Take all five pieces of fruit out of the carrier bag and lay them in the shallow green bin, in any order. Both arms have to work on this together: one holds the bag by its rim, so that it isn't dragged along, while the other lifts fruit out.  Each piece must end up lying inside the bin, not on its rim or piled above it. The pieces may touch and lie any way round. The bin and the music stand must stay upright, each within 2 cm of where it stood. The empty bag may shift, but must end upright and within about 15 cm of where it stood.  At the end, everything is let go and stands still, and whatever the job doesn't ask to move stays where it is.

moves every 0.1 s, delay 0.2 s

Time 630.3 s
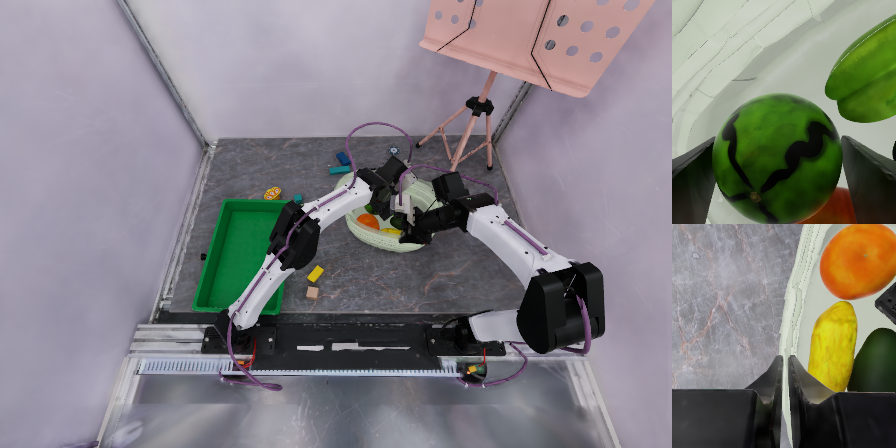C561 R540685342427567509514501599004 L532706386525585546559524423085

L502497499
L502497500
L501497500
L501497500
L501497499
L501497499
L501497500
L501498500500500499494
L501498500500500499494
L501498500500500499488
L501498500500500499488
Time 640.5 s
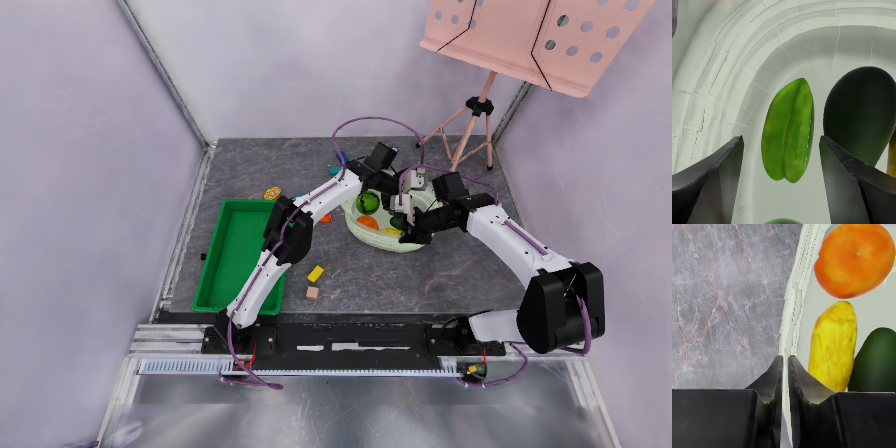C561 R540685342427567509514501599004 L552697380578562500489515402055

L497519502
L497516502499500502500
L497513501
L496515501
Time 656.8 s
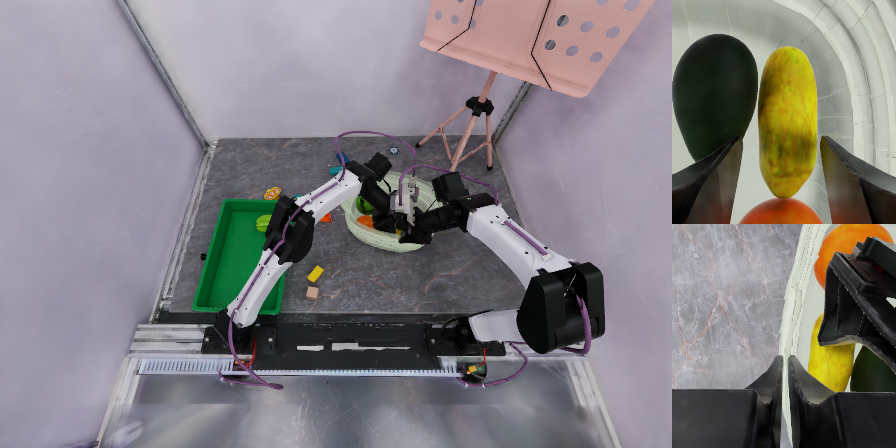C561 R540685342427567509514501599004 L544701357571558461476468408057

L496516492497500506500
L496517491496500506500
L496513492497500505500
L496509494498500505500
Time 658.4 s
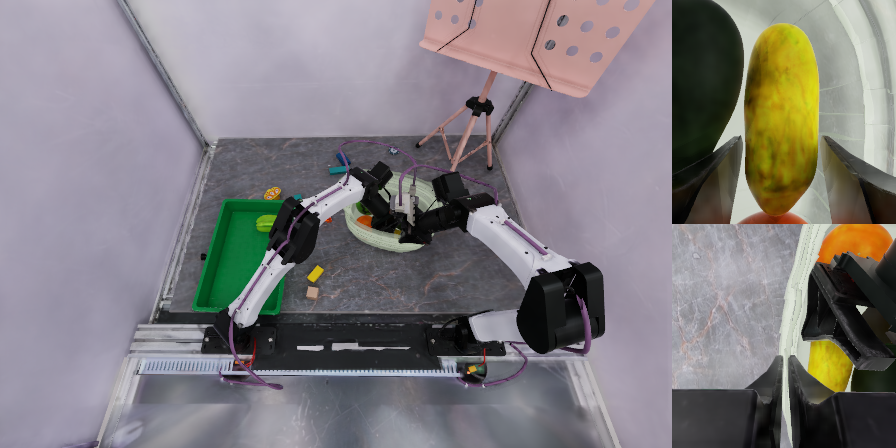C561 R540685342427567509514501599004 L543707354567561458479462410057

L501497501
L501497501
L501497501
L501497501
L501497501
L501497501500500499494
L501497501500500499494
L501498501500500499488
L501498501500500499488
L501498501500500499488
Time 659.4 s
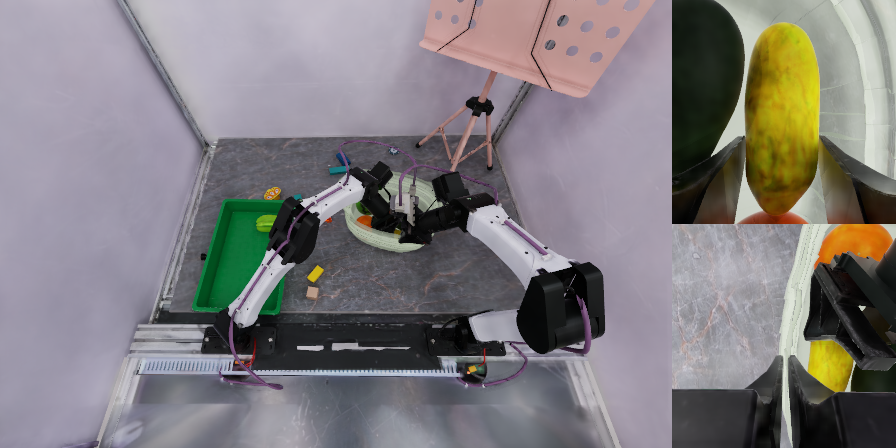C561 R540685342427567509514501599004 L543707354567561458479462410050

L501498501500500499488
L501498501500500499488
L501498501500500499494
L501498501500500499494
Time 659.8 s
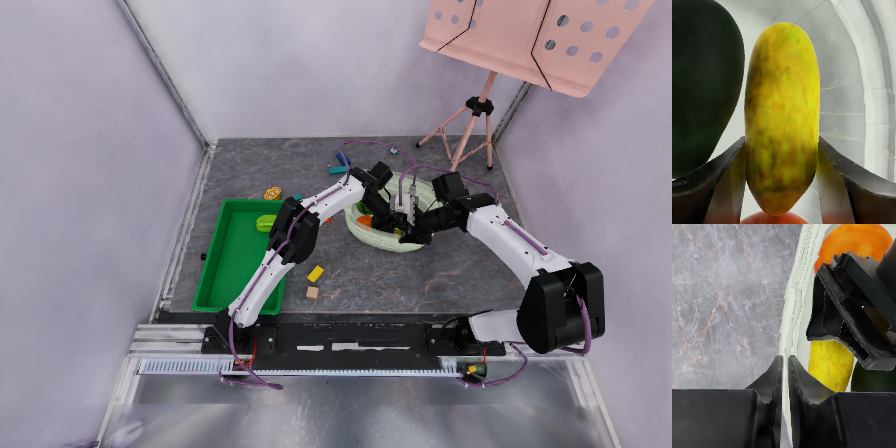C561 R540685342427567509514501599004 L543707354567561458479462410045

L501498501500500500494
L501498501500500500504
L501498501
hold
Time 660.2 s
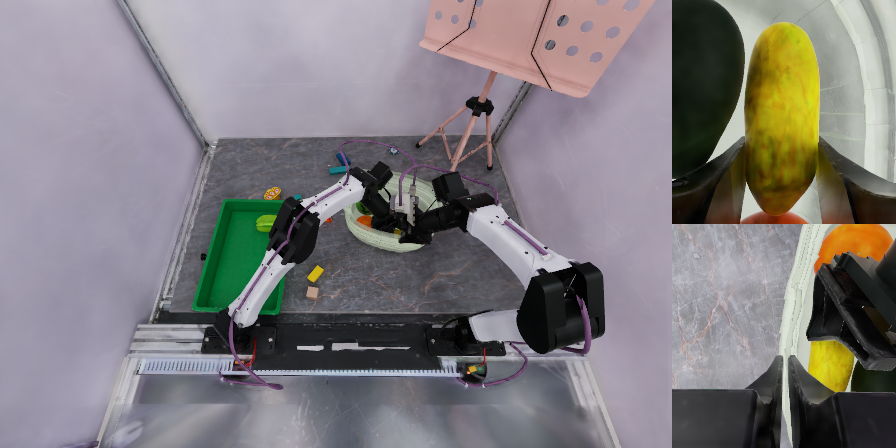C561 R540685342427567509514501599004 L543707354567561459478463410045

L498503498
L498504498
L498503498
L499503499
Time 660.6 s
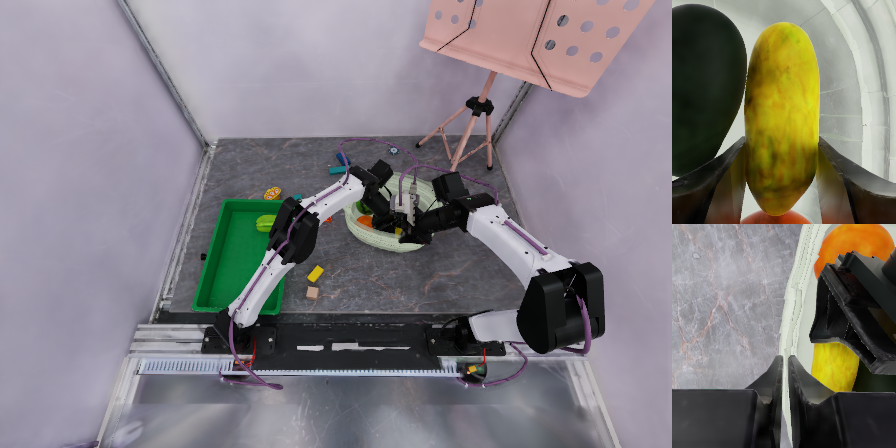C561 R540685342427567509514501599004 L543706354568561459478463410045

L499503499
L500503500
L499492504502500498500
L499481508504499495500
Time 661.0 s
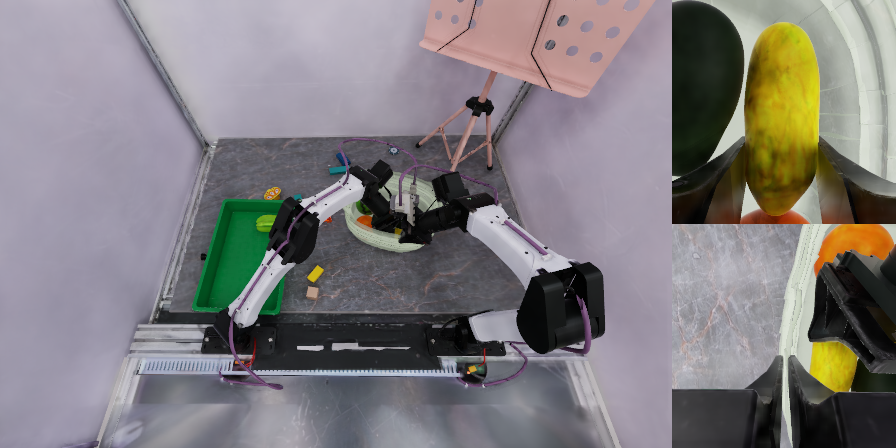C561 R540685342427567509514501599004 L543706354567561458478462410045

L497464512506498493500
L496448514507497490500
L492432517507495489500
L488421518506493487500
L484419515503492488500
L480424510501491489500
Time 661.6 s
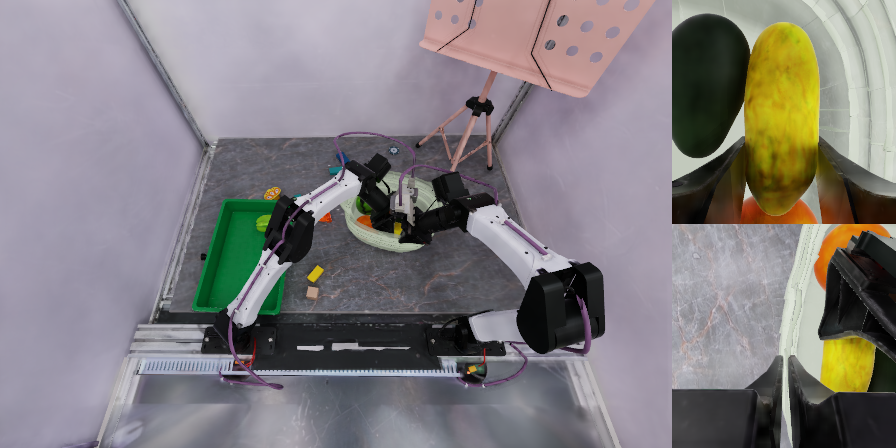C561 R540685342427567509514501599004 L542695358572559464480468407045

L473428504497489490500
L465429500495487491500
L456429497494485491500
L450429496495484491500
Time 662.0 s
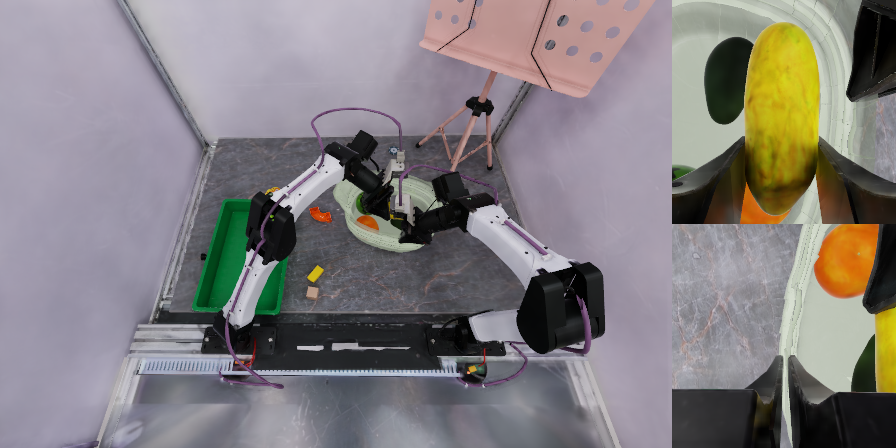C561 R540685342427567509514501599004 L534677361579554471488467406045

L441440490496484492500
L437452485496484494500
L433471478497485496500
L433482476498487497500
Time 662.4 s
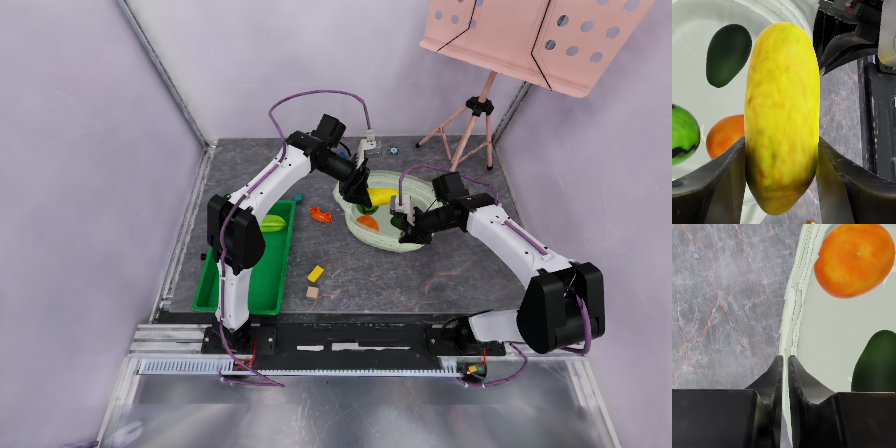C561 R540685342427567509514501599004 L516660360586548483504462408045

L433495474499488498500
L434501473501490499500
L434510470501491501500
L434514467502493502500
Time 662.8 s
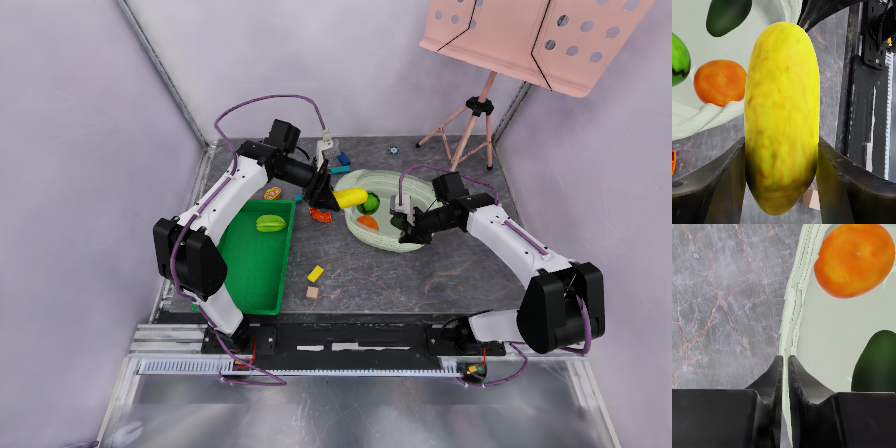C561 R540685342427567509514501599004 L494656353588548496519457412045

L435519465503494503500
L436524462503495503500
L438528460503495504500
L440530458504496505500
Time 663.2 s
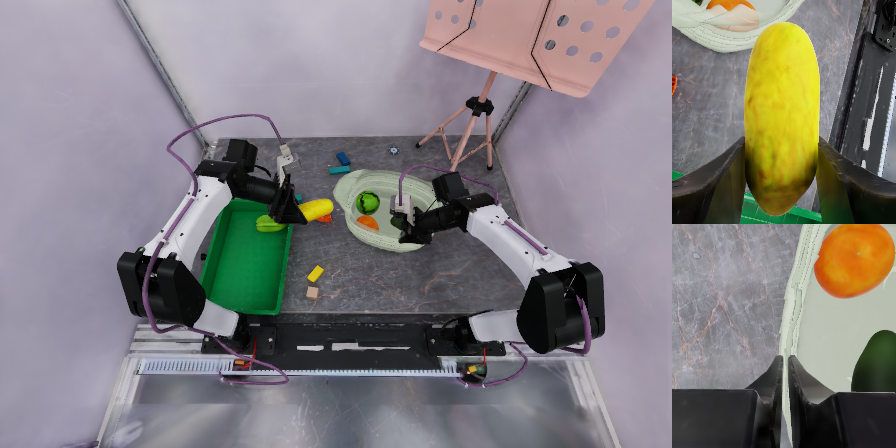C561 R540685342427567509514501599004 L473661345586551507532458415045

L443532456505496506500
L445534454505495507500
L448539452506494510500
L451542450506493512500
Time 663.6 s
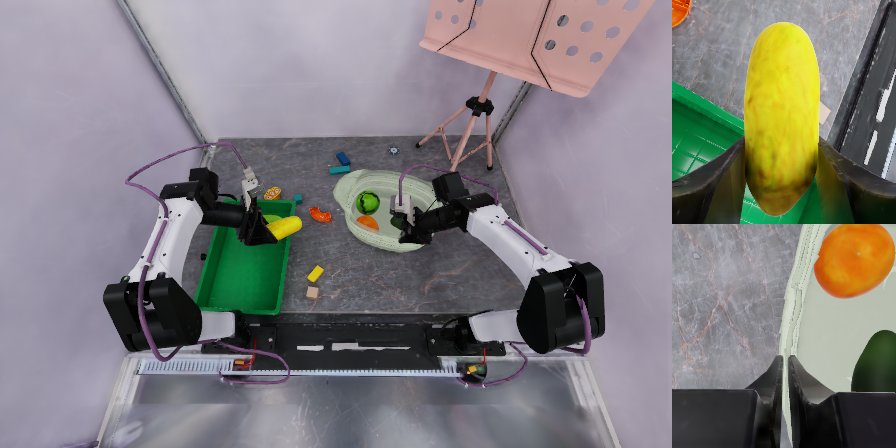C561 R540685342427567509514501599004 L456668337583554516542461418045

L460550450506492514500
L468557450505491515500
L482560459500494511500
L490558469497497508500
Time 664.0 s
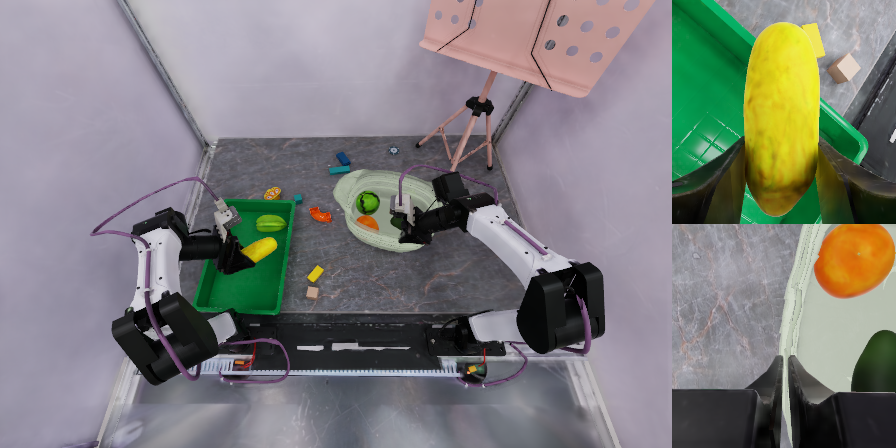C561 R540685342427567509514501599004 L439681323572560534559471425045

L495550483496501504500
L496544489495502501500
L496534493496501501500
L497528494496501501500
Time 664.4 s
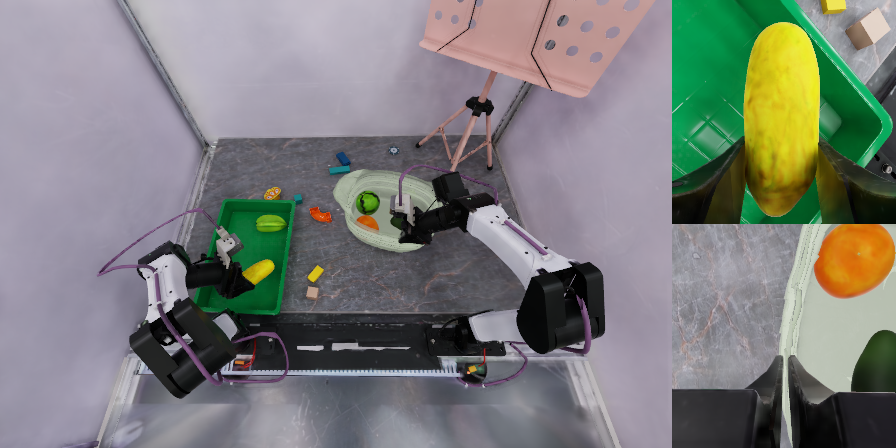C561 R540685342427567509514501599004 L437695316569563534563469429045

L499521494497502501500
L500518493497502501500
L502515491496502500500
L503514490497502500500
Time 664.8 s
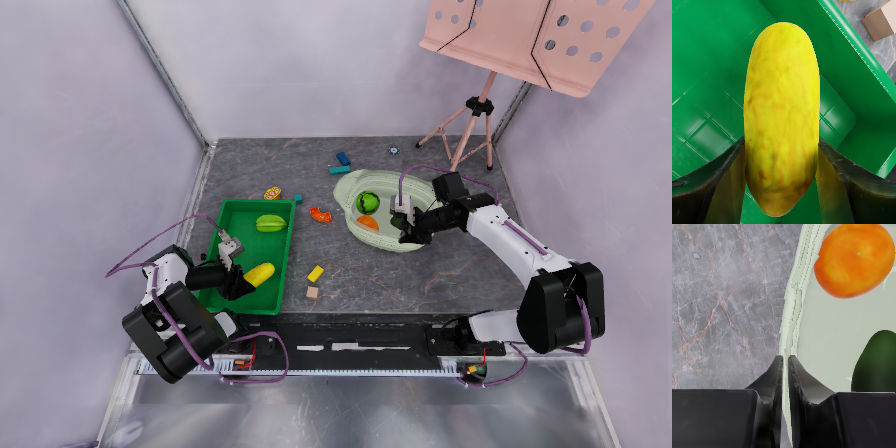C561 R540685342427567509514501599004 L436700317570563534563468430045

L503512490497502500500
L504512489496502500500
L504510489497502500520
L504509489497502500520
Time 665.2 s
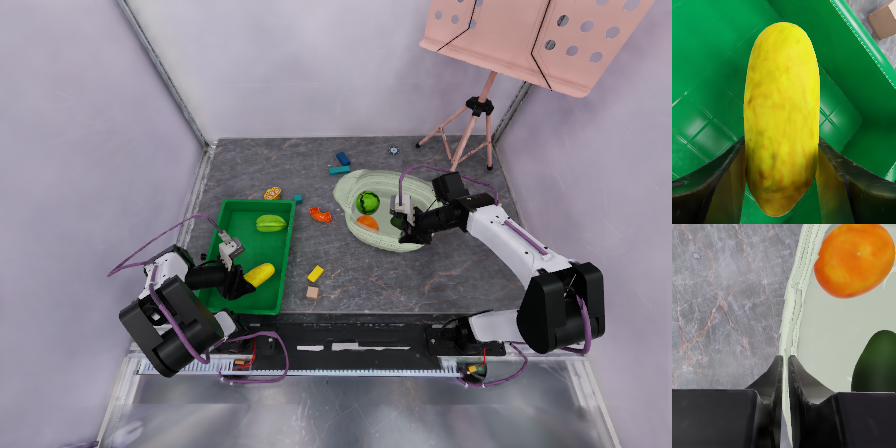C561 R540685342427567509514501599004 L436701317570563533563467430045

L504509488497502500517
L504509488497502500500
L504508490497501500500
L502504494
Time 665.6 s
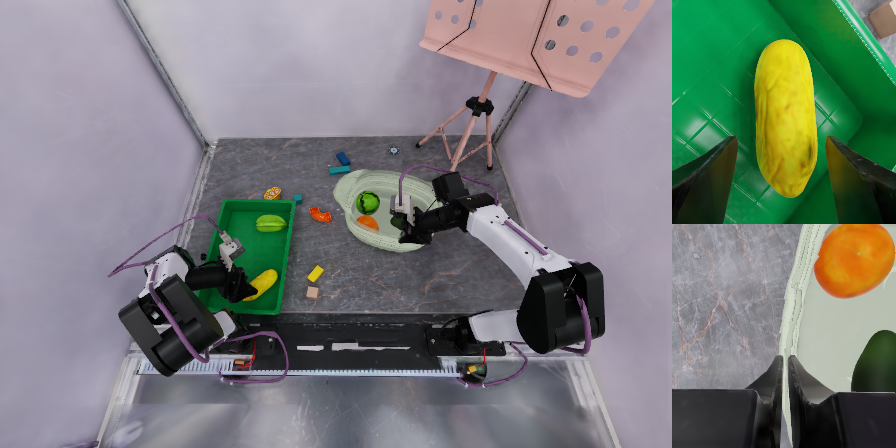C561 R540685342427567509514501599004 L436703316570563532563466430064

L500502497
hold
hold
hold
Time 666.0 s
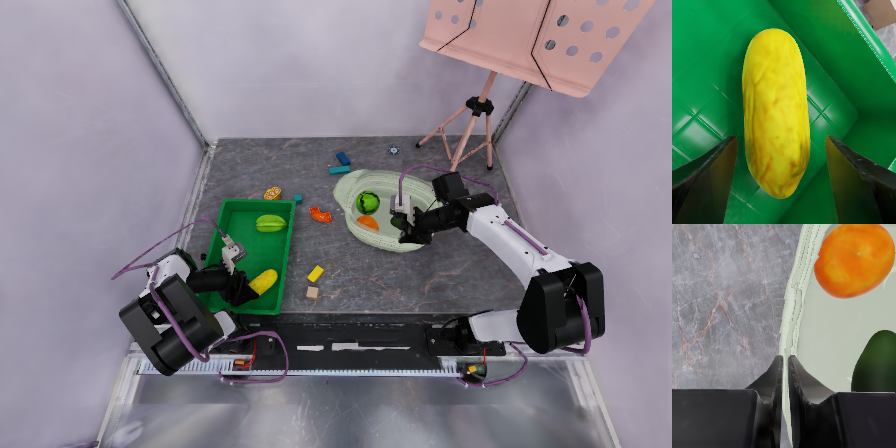C561 R540685342427567509514501599004 L437704314570564530562465430064

hold
L501482506505502502500
L501465512510503504500
L513448523515508503500
L524436532518512499500
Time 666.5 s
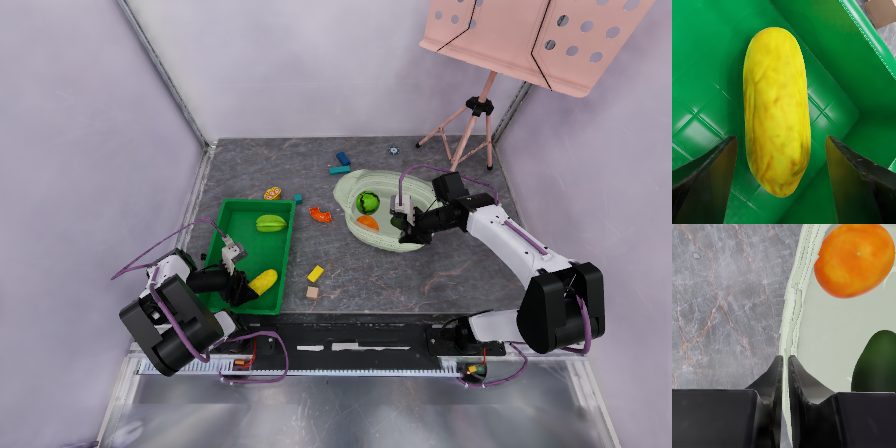C561 R540685342427567509514501599004 L437703314570565531563466430064

L543437534514516491510
L553440534510516485510
L559444536507516483508
L561446540506515482500
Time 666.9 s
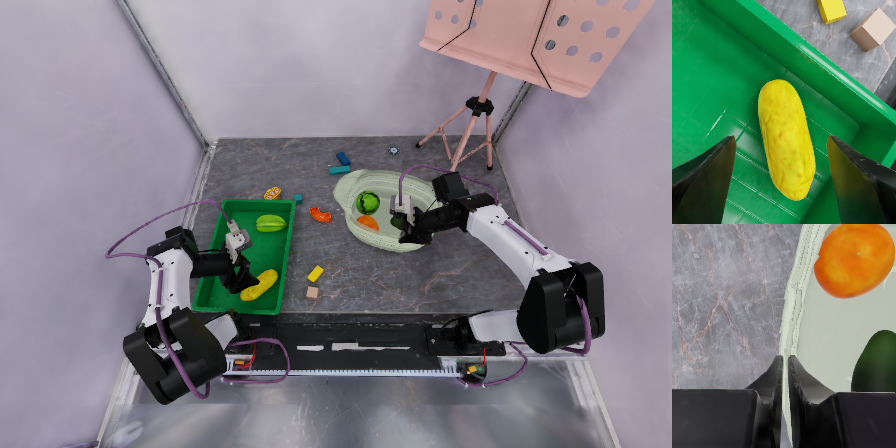C561 R540685342427567509514501599004 L445687323573562528548483414073

L563447542505515483500
L564447544505515483500
L566448544505515486500
L567448543506515488500
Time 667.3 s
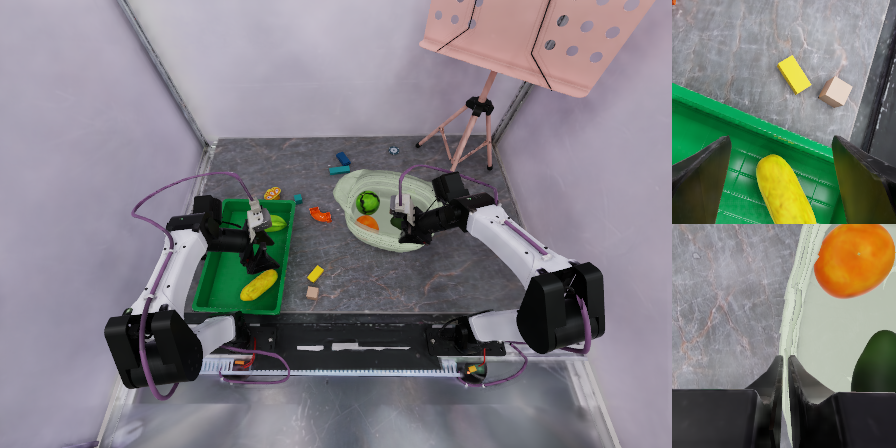C561 R540685342427567509514501599004 L462676332584553513527481406074

L569452540506514491500
L570455539506513492500
L572463537506512494500
L573470537506510497500
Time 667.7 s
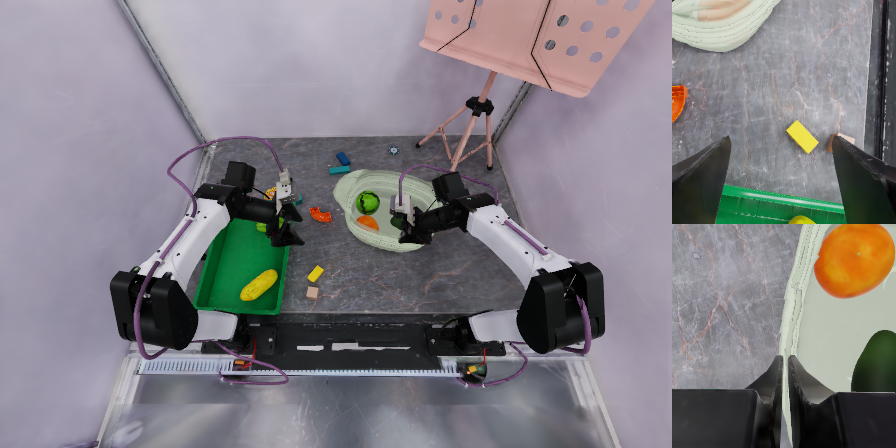C561 R540685342427567509514501599004 L481665343588548500510483402074

L574481535506508499500
L575490534507506500500
L574499533507504499500
L574505533506502499500
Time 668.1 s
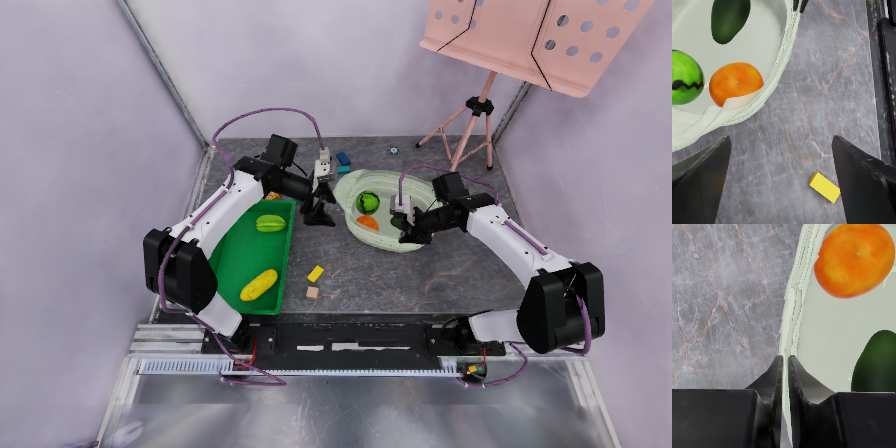C561 R540685342427567509514501599004 L503662352587548490496486401074

L573509533506501498500
L574511532506501497500
L573514530505501496500
L573516528505500496500
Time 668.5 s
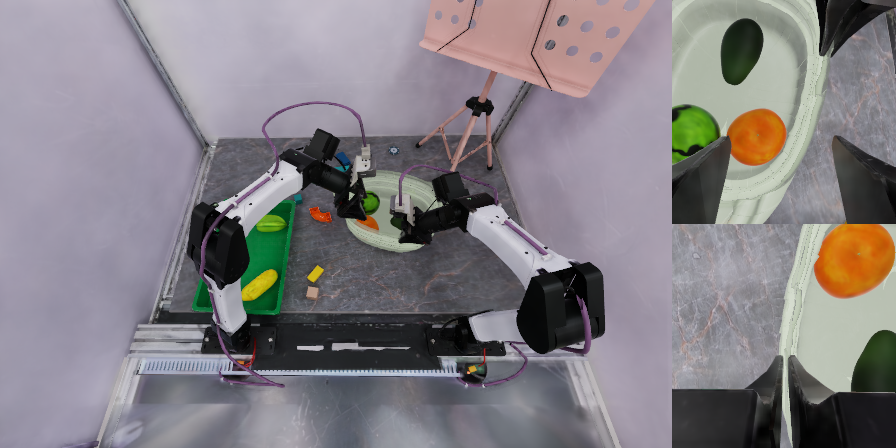C561 R540685342427567509514501599004 L522668359585551486492487401074

L568516525504500495500
L563515521504500495500
L554512517503499496500
L548511515502499496500
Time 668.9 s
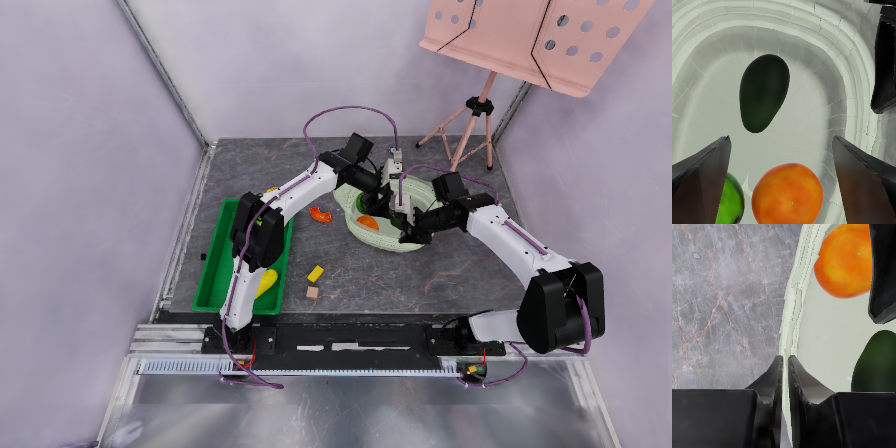C561 R540685342427567509514501599004 L543681366584551483489487402074

L538508510501499497500
L530507506501499497500
L520500502
L514493500501499497500
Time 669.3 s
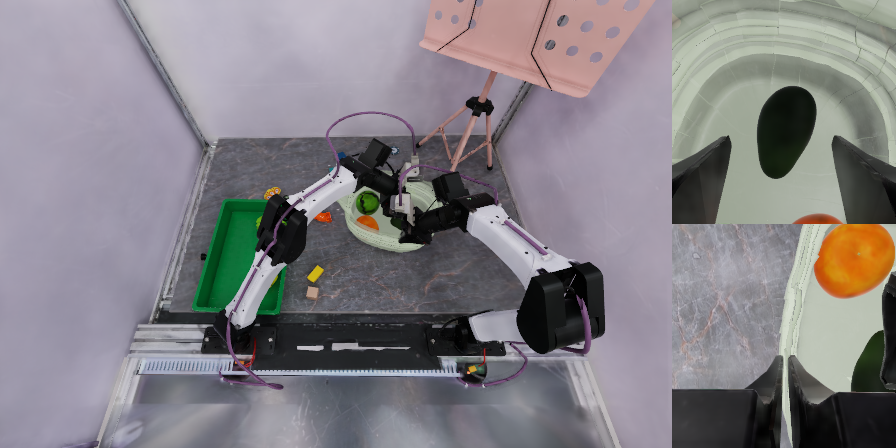C561 R540685342427567509514501599004 L553689370584551483489486402074

L513486502502499496500
L513484502503499496500
L513484502503500496500
L512485502503500496500
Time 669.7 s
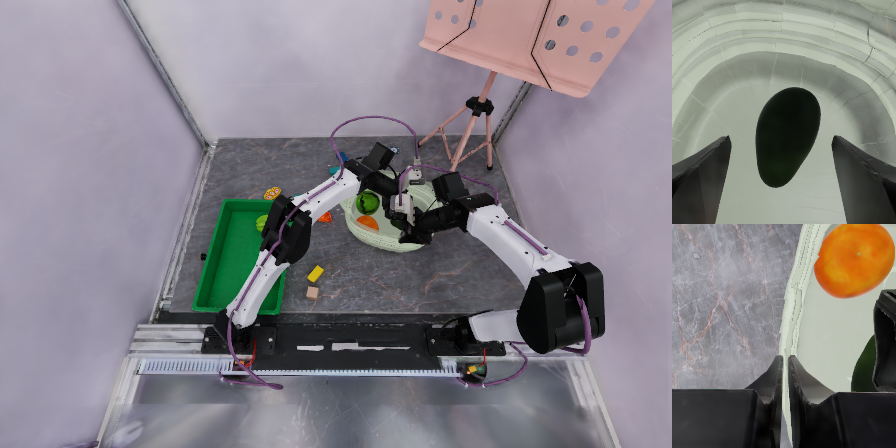C561 R540685342427567509514501599004 L553691369584552483489485402074

L511488501502500496500
L506494499
L504498500
L502499501
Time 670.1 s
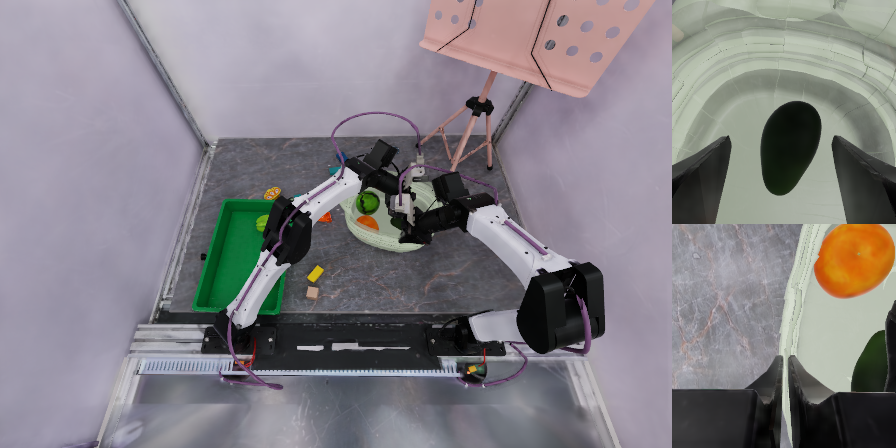C561 R540685342427567509514501599004 L556688370585550484489487401074

hold
hold
hold
L499502500
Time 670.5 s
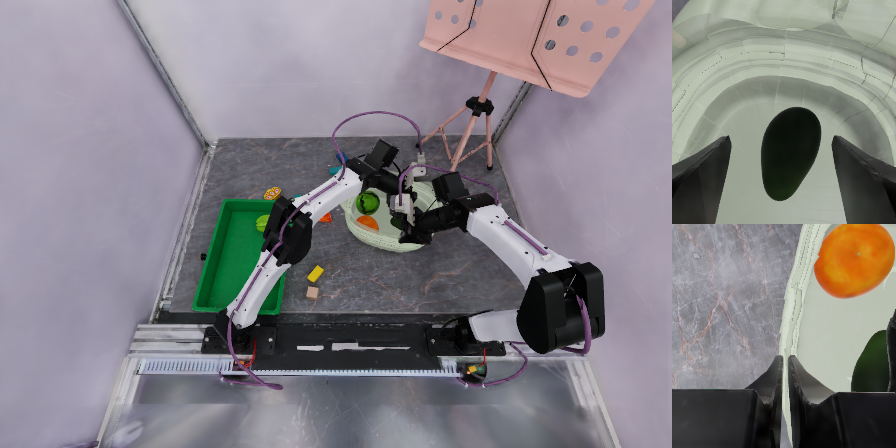C561 R540685342427567509514501599004 L557687370586549484489488401074

L498502500
L498502499
L498502499
L498502499
L499502499
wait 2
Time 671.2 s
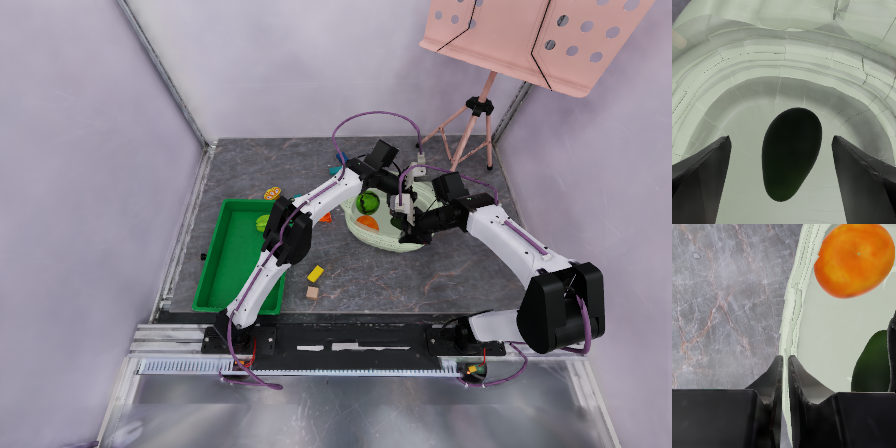C561 R540685342427567509514501599004 L557687370586549484489488401074

hold
L496503497502505500500
L493504495505509499500
L491508493506514498500
L490510489507517497500
L491512488505517497500
L492516489504516497500
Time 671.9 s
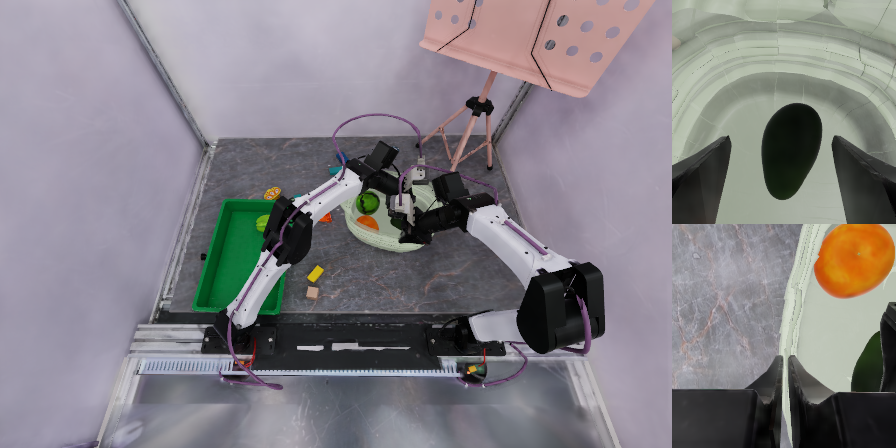C561 R540685342427567509514501599004 L556689368584550480481493402074

L496526490501512499500
L500531491498509501500
L501526492497506501500
L503522492497505501500
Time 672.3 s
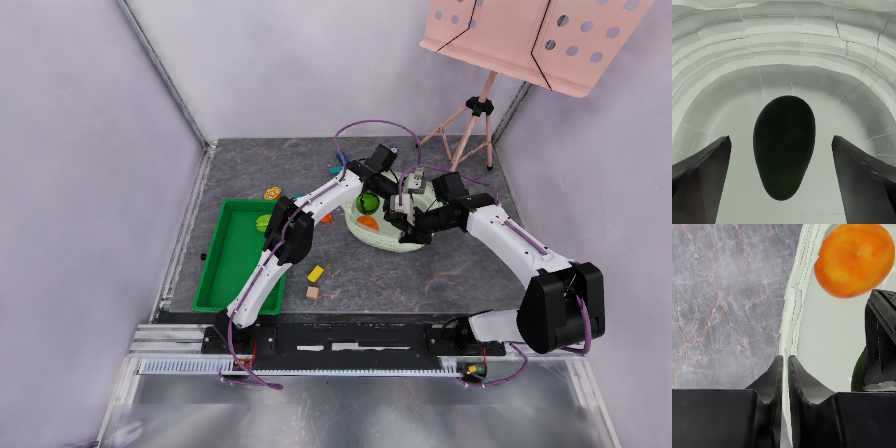C561 R540685342427567509514501599004 L555694366582550473470497405074

L505513493498504500500
L506507494498503499500
L507506495498503499500
L507502495499503498500
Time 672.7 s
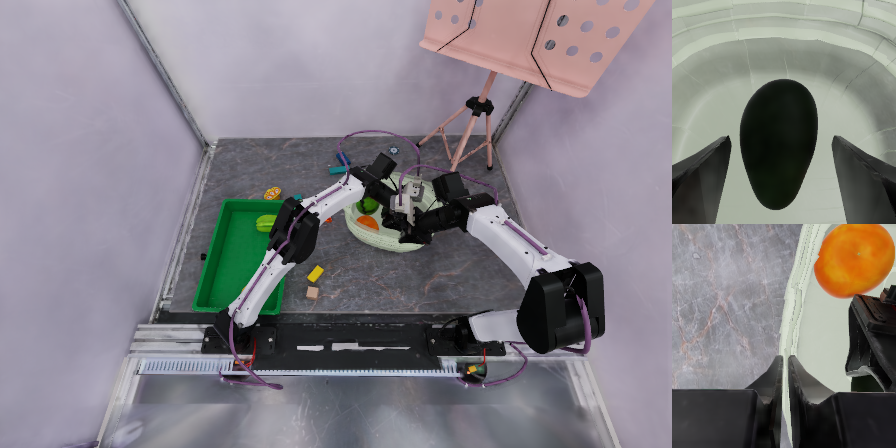C561 R540685342427567509514501599004 L554703365580552470470492405074

L508501495499503498500
L508500494499503498500
L508502494499502498500
L509504494498502499500
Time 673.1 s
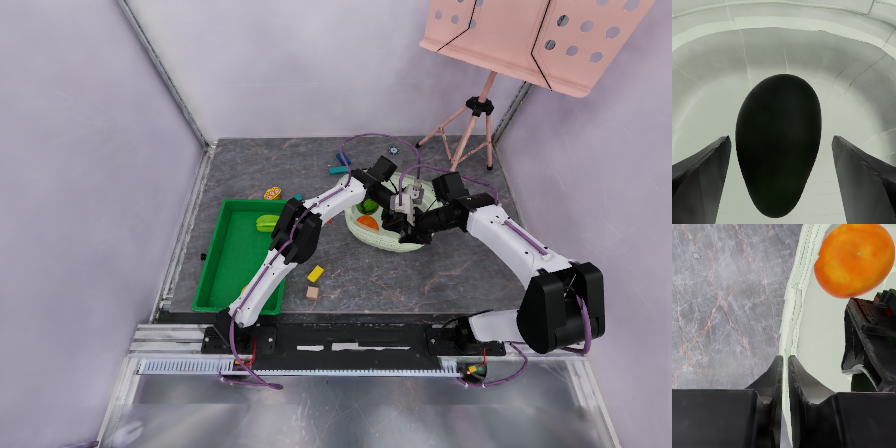C561 R540685342427567509514501599004 L555705365580552469469491405074

L508502495
L507501496
L506498496
L505494497
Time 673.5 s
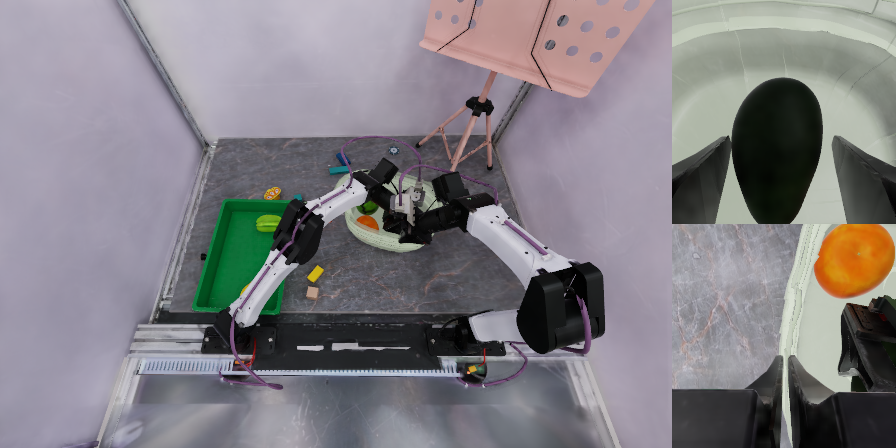C561 R540685342427567509514501599004 L556708364579553469469490406074

L505492497
L505492497
L505493497
L503496496
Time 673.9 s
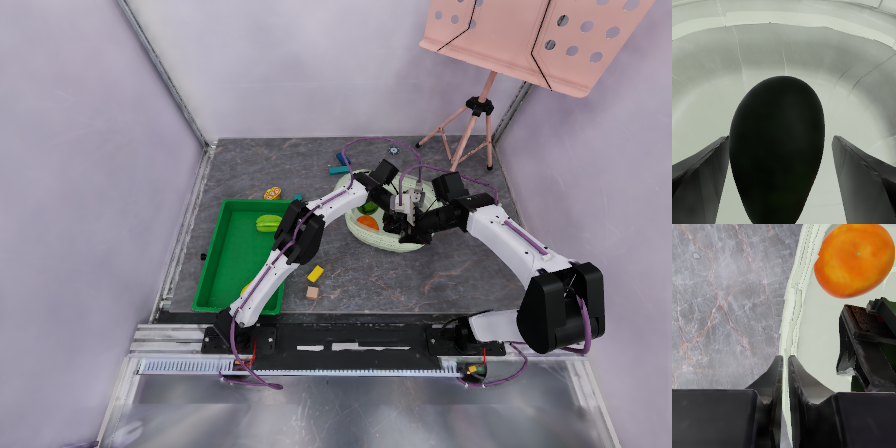C561 R540685342427567509514501599004 L556708364579552469469491405074

L500501496
L499503497
L498503498
hold
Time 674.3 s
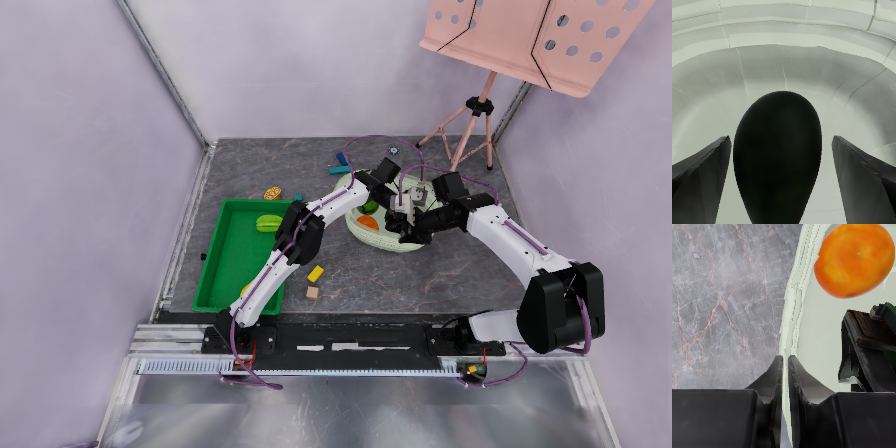C561 R540685342427567509514501599004 L557706364580551467468491406074

hold
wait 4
L500499501501500500494
L500500501501500499494
L500500501501500500488
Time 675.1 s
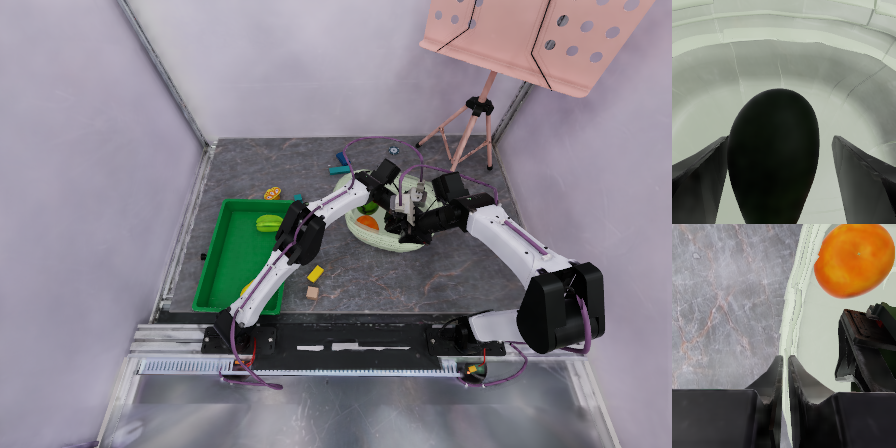C561 R540685342427567509514501599004 L557707363579551467467490406073

L500500501501500500488
L500498501501500499488
L500497501501500499488
L500498501501500499488
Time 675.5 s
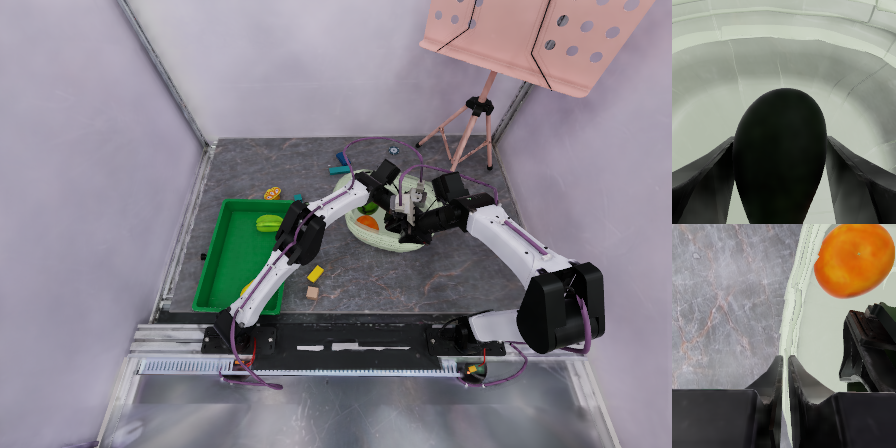C561 R540685342427567509514501599004 L557707363579551467467489406059

L500497501501500500488
L500497501501500500488
L499497501501500500504
L499497501
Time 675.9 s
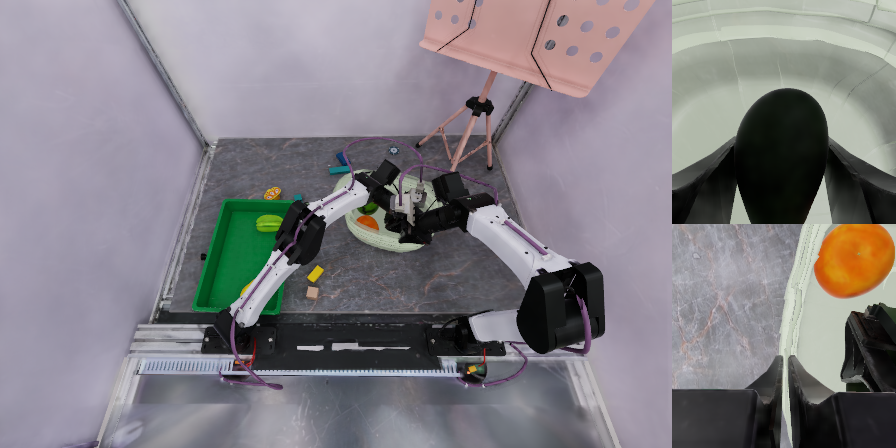C561 R540685342427567509514501599004 L557707363579551467467490406056

L499497501
L499497501
L500497501
L500498501
L496487503502500499500
L492476505503499498500
L485461506503498499500
L481448506504498498500
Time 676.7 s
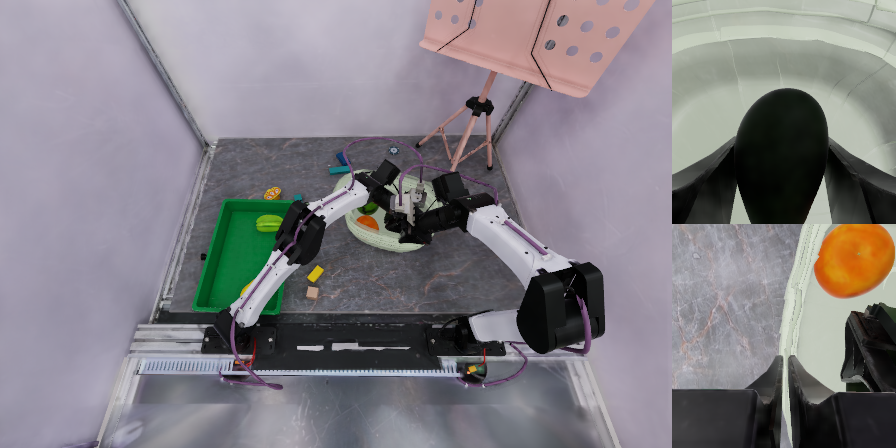C561 R540685342427567509514501599004 L557707363579551466467490406056

L475441510505496499500
L470443510504495501500
L465451507502494504500
L464458505500494506500
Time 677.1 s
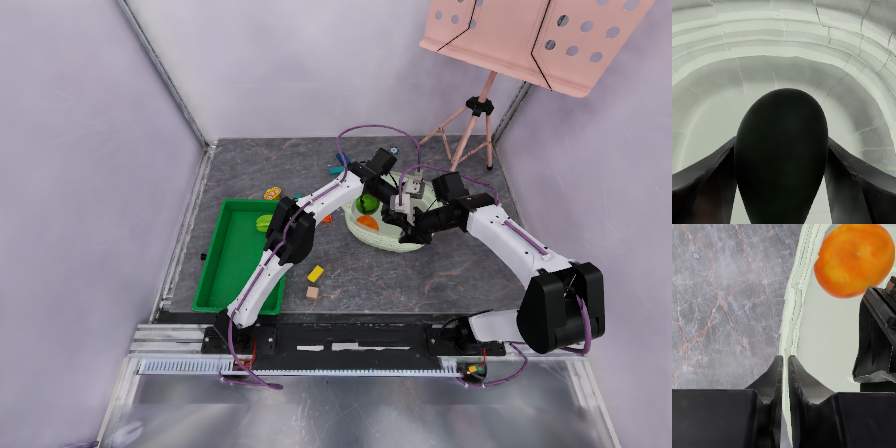C561 R540685342427567509514501599004 L551689364581550470469495405056

L459461503499492508500
L455460502498491509500
L447455502499490509500
L441451500499489509500
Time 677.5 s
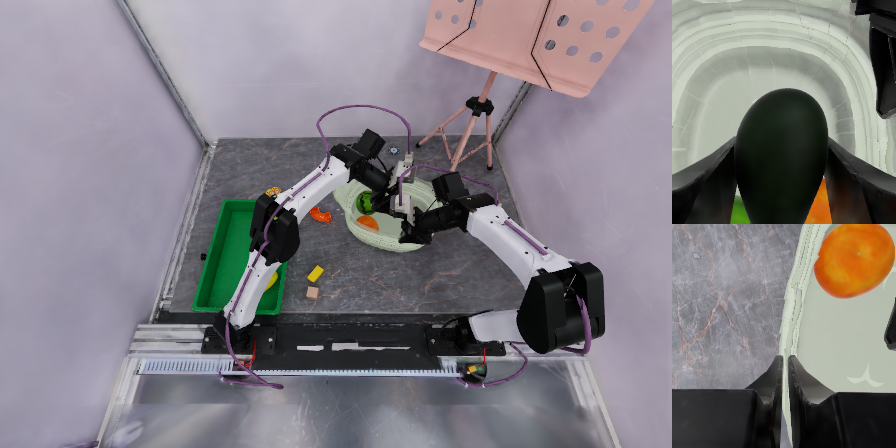C561 R540685342427567509514501599004 L541676365581554475474493404056

L434456498499488509500
L429464496498488509500
L425480492497487508500
L423493491496487507500
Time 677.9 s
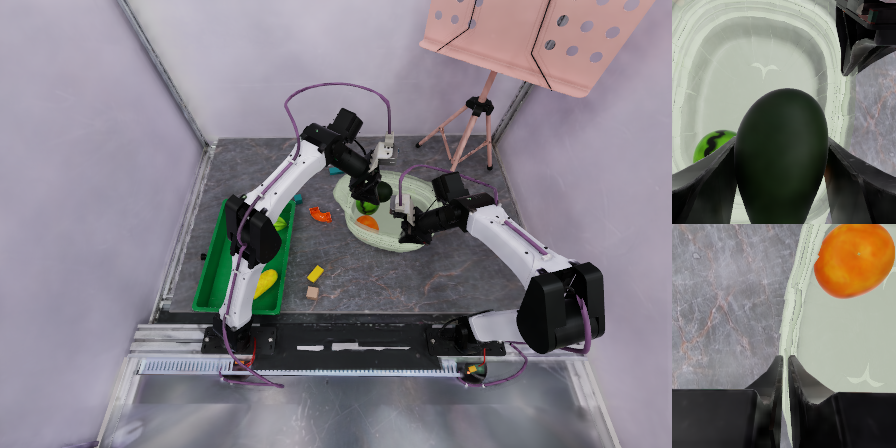C561 R540685342427567509514501599004 L523659365580558484486492401056

L423506490497488505500
L426509493499489502500
L429516493502489500500
L432520493503490498500
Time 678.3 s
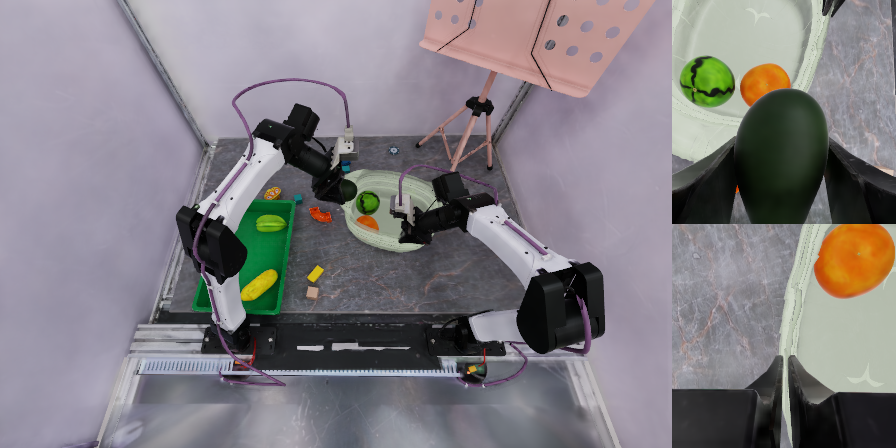C561 R540685342427567509514501599004 L498656360579561492500487401056

L436524492505492496500
L439524493507493495500
L442529493508494494500
L444532492509494493500
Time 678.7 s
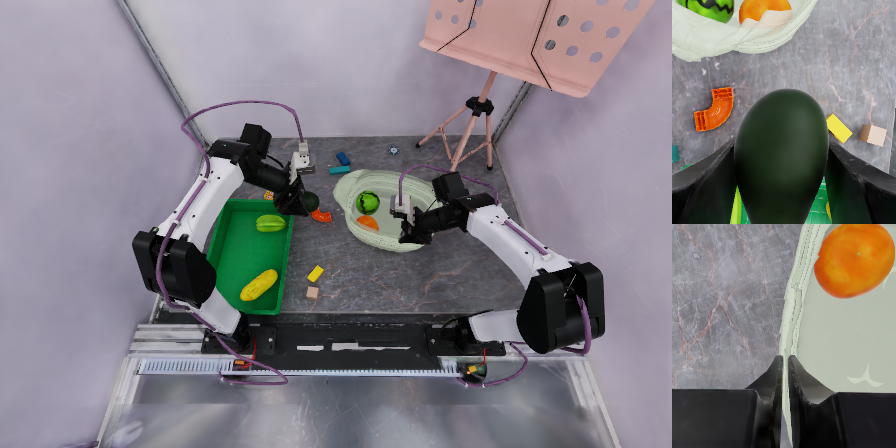C561 R540685342427567509514501599004 L477662356578562503513488402056

L447537491511494493500
L450540490513495494500
L460548490514496495500
L469553491514496496500
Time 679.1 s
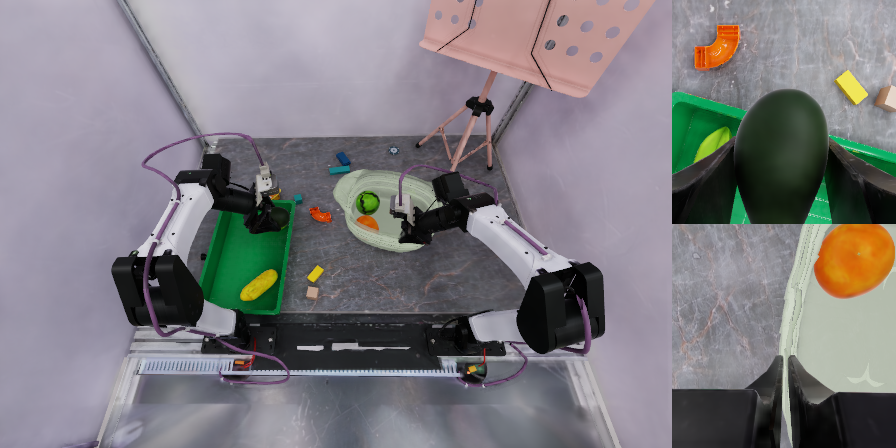C561 R540685342427567509514501599004 L454675350579559517526494404056

L484556495509498496500
L493553500505499496500
L499542508502500496500
L501538509498500495500
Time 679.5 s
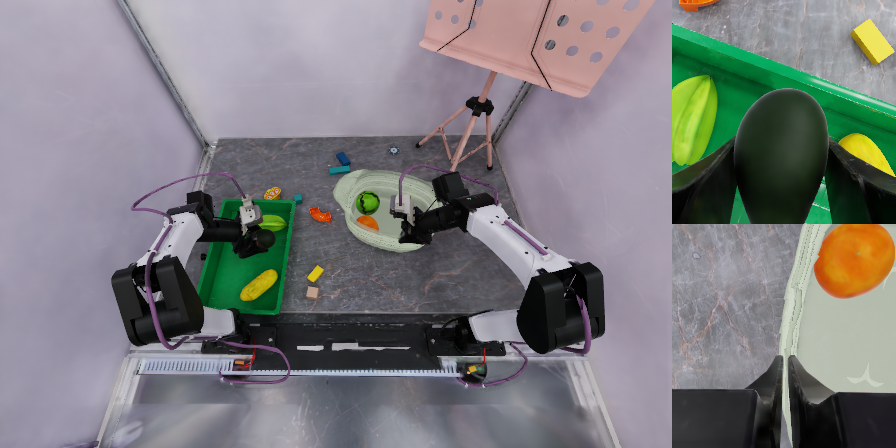C561 R540685342427567509514501599004 L446692344578557525530500405056

L501530508496499495500
L502525505495499495500
L502519503495499495500
L503517501494499495500
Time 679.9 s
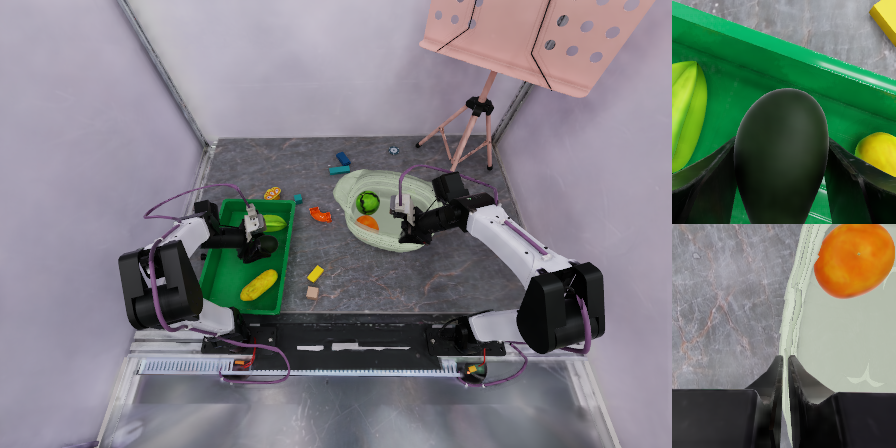C561 R540685342427567509514501599004 L446701345578557524530499405056

L503514499494499494500
L504513498494499494500
L504511497494499495500
L504510497494499495500
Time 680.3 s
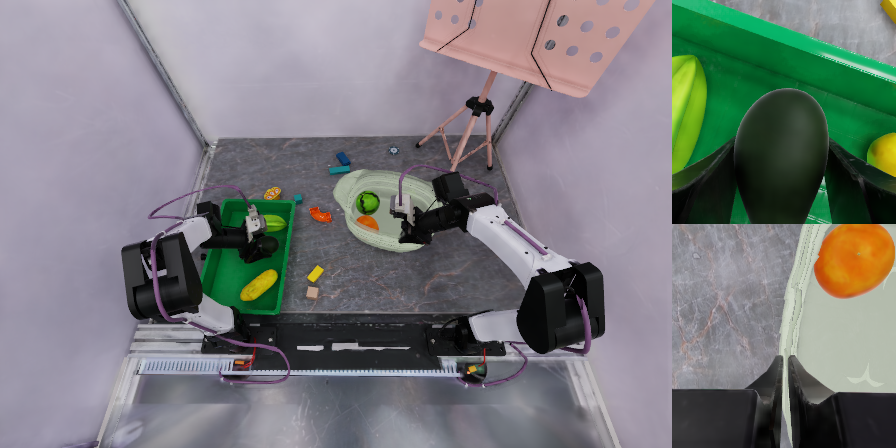C561 R540685342427567509514501599004 L445704346579557523530498405056

L504509497494499495519
L504508496494499495519
L504508496494499495516
L504507496494499495500
